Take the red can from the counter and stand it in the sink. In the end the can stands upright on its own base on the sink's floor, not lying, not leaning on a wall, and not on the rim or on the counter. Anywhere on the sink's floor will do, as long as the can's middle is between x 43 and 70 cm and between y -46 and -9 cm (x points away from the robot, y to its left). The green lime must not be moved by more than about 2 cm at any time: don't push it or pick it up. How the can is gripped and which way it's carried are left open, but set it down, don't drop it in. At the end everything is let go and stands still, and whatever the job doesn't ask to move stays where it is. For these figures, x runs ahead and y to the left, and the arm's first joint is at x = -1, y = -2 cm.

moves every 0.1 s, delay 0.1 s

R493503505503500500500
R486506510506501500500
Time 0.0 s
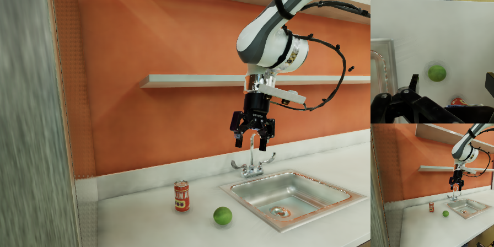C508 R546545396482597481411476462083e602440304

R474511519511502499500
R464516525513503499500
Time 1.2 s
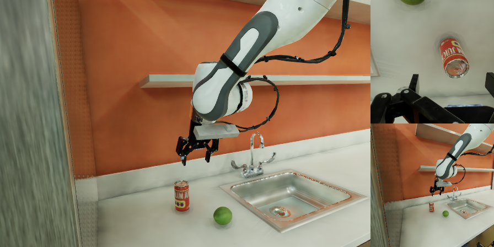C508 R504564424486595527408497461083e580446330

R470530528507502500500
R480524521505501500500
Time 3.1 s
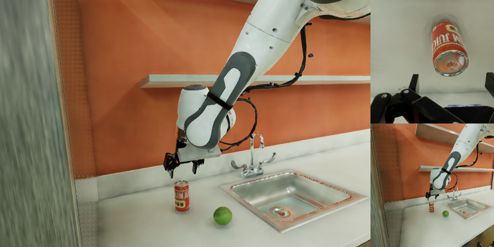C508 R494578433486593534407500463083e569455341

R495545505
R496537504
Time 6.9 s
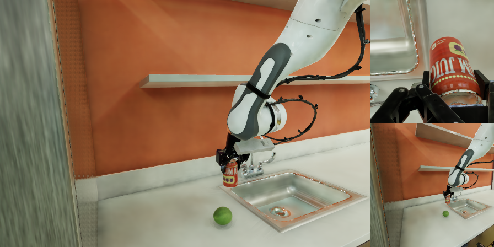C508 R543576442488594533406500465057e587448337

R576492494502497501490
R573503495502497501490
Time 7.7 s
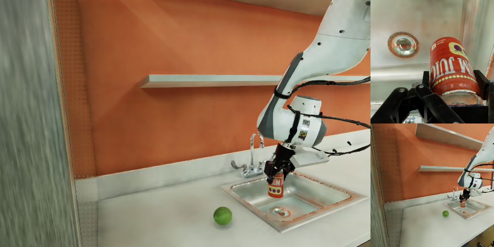C508 R586591441488594533407500464057e599451345

R503566508
R497552511502498502490
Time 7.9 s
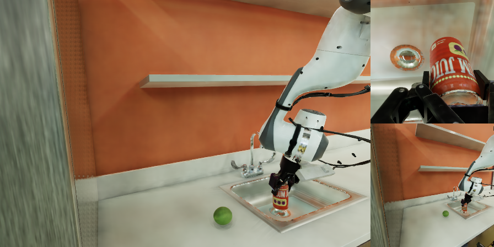C508 R589602440488594533407501464057e604456353

R495540512502498502490
R494525513502498501490
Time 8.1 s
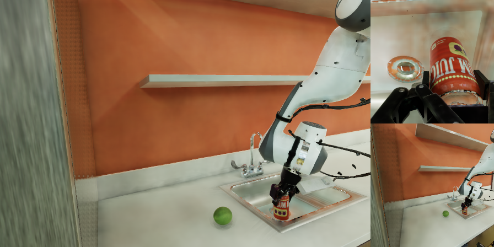C508 R590612439488594532407500464057e608463360

R495515512503498501490
R494506511503498501490
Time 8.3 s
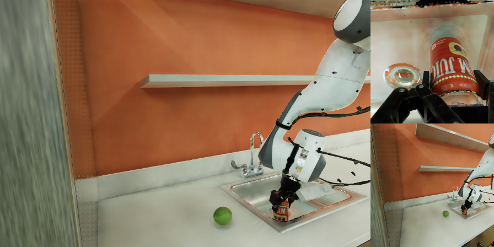C508 R589618440487594532407499464057e610468365

R495502509503498501490
R497497508503498500490
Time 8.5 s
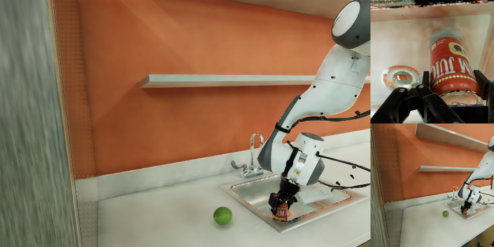C508 R589620441487594532407499464057e611470366

R497494507502498500490
R497492506502498500490
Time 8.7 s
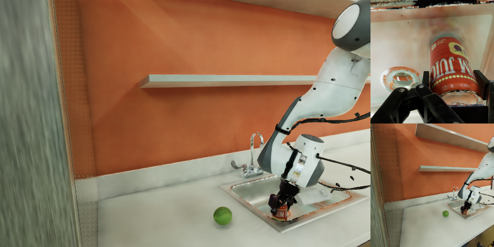C508 R589621441487594533406499465057e612471367

R497491506502498500490
R497491505502498500490
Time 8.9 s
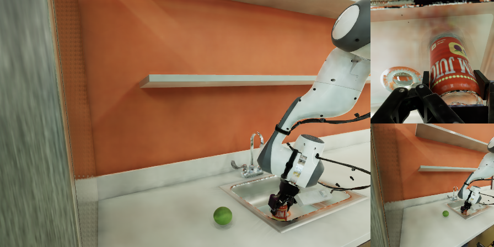C508 R589621441487594533406499465057e612471367

R497492505502498500490
R497492504
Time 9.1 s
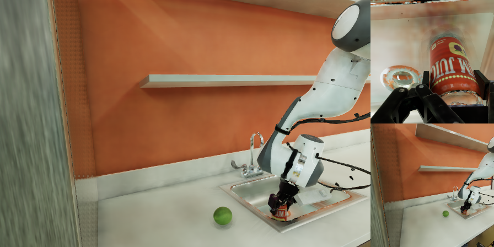C508 R589621442487593533407500464057e612471367

R499494502
R500495500
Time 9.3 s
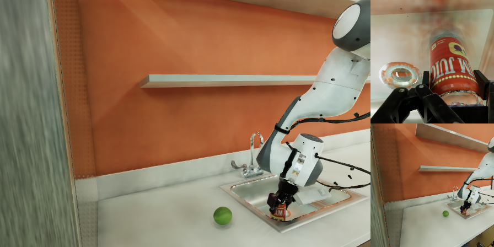C508 R588620443486593534407500463057e612471367

R501497499
R501497498
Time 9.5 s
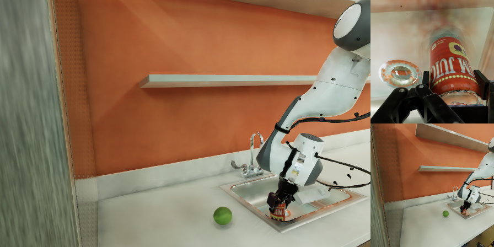C508 R588620443486593534407500463057e613471367

R501498498
R500498498
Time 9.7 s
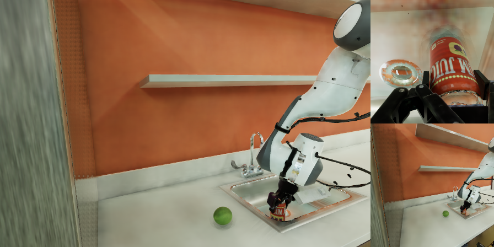C508 R588619443486593535407500463057e613471367

R500499497
R500499497
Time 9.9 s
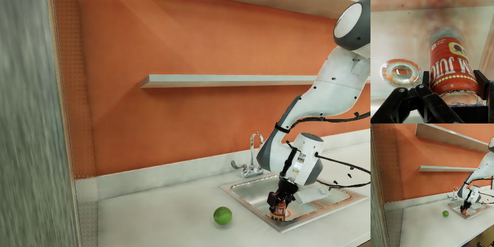C508 R588619443486593535407500463057e613471367

R500500497
R500500497
